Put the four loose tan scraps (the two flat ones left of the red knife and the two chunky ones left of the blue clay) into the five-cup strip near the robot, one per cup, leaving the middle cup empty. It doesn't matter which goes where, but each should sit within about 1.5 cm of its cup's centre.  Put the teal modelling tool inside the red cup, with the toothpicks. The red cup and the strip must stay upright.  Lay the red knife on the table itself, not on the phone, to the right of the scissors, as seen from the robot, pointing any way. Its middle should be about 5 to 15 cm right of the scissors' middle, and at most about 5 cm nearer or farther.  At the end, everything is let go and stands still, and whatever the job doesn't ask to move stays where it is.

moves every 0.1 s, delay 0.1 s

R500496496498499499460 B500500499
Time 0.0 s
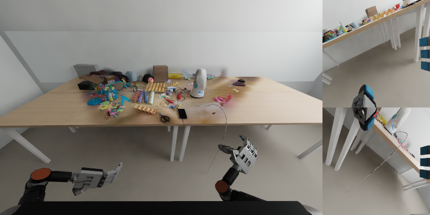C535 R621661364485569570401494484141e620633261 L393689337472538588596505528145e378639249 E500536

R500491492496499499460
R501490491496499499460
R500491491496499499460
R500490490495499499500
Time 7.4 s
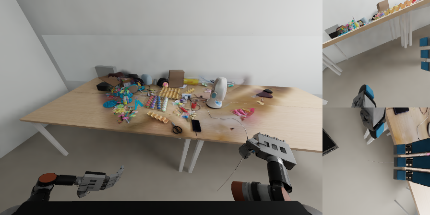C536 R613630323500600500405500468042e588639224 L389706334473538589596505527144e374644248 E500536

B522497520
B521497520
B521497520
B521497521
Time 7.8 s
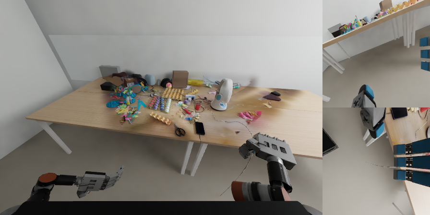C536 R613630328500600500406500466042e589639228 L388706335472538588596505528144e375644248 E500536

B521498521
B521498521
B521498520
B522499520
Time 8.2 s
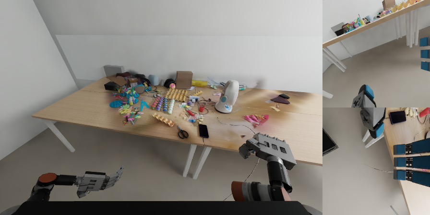C536 R618625329500600500406500466042e595634229 L394701336472538588596505528144e380639250 E500536

B522499520
B522499521
B522499521
B522499521
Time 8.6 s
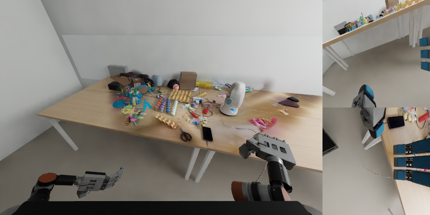C536 R617630325500600500406500466042e593638226 L393706332472538588596505529144e379643245 E500536

B521499521
B521499521
B521499520
B521499520
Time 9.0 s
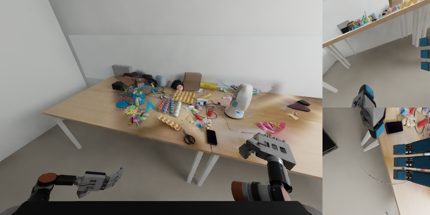C536 R615629328500600500406500465042e593638228 L391705333471538588596505529144e378643247 E500536

B522499520
B522499520
B522499520
B522499520
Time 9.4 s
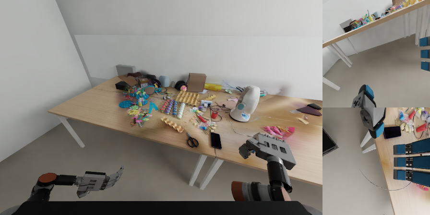C536 R619633326500600500406500466042e596641227 L395709333472538588596505529144e382646247 E500536

B522499521
B522498521
B522498521
B521498521
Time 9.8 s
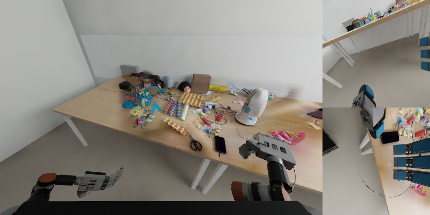C536 R618630321500600500406500466042e594638221 L393706328472538588596505528144e380643242 E500536

B521499520
B521499520
B522499520
B522499520
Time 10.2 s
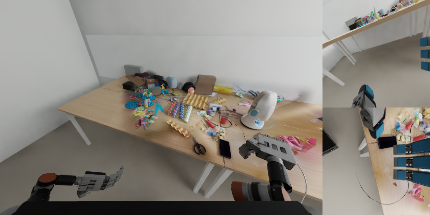C536 R617634324500600500406500465042e594643224 L393710330471538588596505529144e380648243 E500536

B522499521
B522498521
B522498521
B522498521
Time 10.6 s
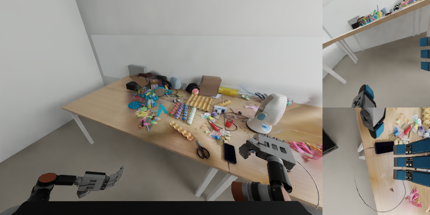C537 R618631326500600500406500465042e595640226 L393707331471538588595505530144e381645244 E500536

B522498520
B522499520
B521499520
B521499520
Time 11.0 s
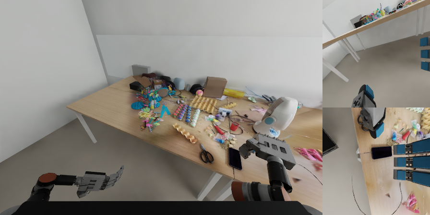C535 R612627325500600500406500467042e587636225 L387703333472538588596505528144e373641247 E500536

B521499521
B522498521
B522498521
B522498521
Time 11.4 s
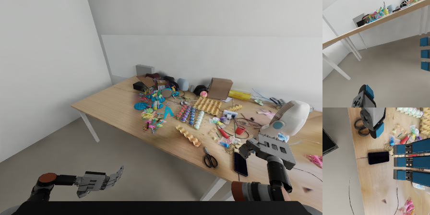C535 R617628326500600500406500466042e593637226 L393704334472538588596505528144e379642247 E500536

B522498520
B522498520
B522499520
B522499520
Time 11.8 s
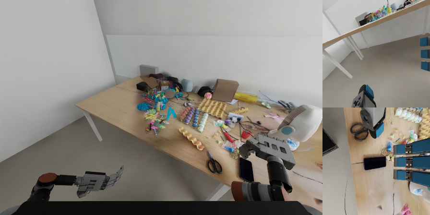C535 R613626327500600500406500466042e589635228 L389702336472538588596505528144e375640249 E500536

B522499521
B522498521
B521498521
B521498520
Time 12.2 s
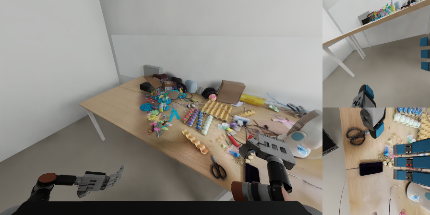C536 R619629326500600500406500466042e596637226 L395705332472538588596505529144e382642246 E500536

B521498520
B522498520
B522498521
B522498521
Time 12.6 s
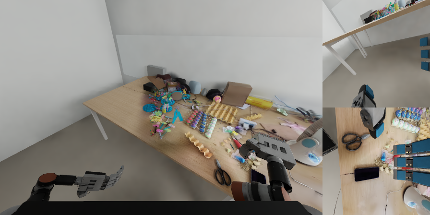C536 R616630327500600500406500466042e593639228 L392706334472538588596505529144e378644247 E500536

B522498521
B522498521
B522498520
B522498520
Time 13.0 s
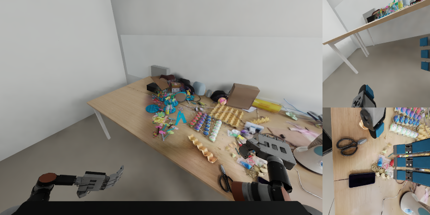C536 R617630324500600500406500467042e592638224 L393706333473538588596505528144e378643246 E500536

B522498520
B522498520
B522498521
B522498521
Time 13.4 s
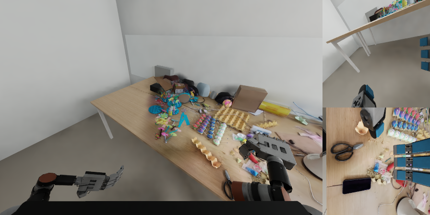C536 R617626327500600500406500466042e593635227 L392702334472538588596505528144e379640247 E500536

B521498521
B521498521
B521498520
B522498520
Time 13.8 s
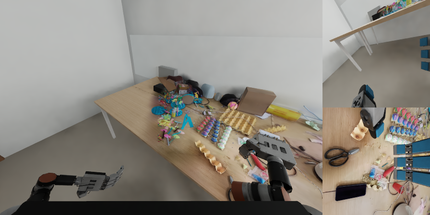C536 R616631327500600500406500467042e592640227 L392707335472538588596505528144e378645249 E500536

B522498520
B522498520
B522498521
B522498521
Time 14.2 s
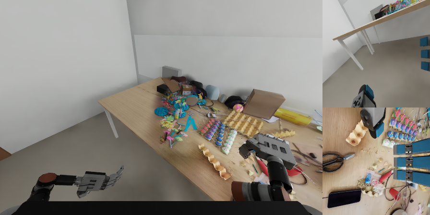C535 R617627326500600500406500467042e592636227 L393703335472538588596505528144e378641249 E500536

B517498516
B512499511
B507499507
hold
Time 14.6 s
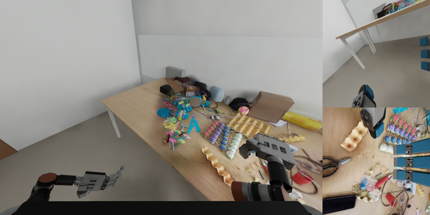C536 R615630325500600500406500466042e591638226 L391706333472538588596505528144e377643246 E500536

hold
hold
hold
R501500501500500499500e503500499
R504501504502499498500e510502497
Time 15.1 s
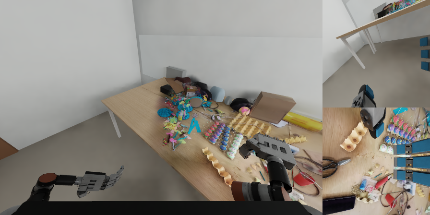C536 R619629328501600500406501467042e596637228 L395704336472538588596505528144e381642250 E500536

R507503509504497496500e520504493
R510507511504495494500e529504491
R512510513504493493500e537504489
R513514513504492493500e544502487
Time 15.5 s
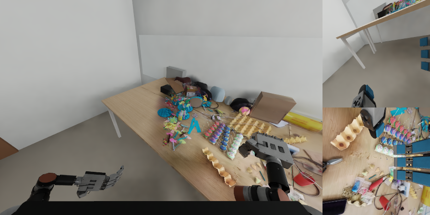C536 R622630333506600507408508461043e605638225 L395704337472538588596505528144e381642250 E500536

R513518512503490493500e550498485
R513522509501487493500e554494484
R514527506500486493500e556488483
R516531501497486494500e556484484
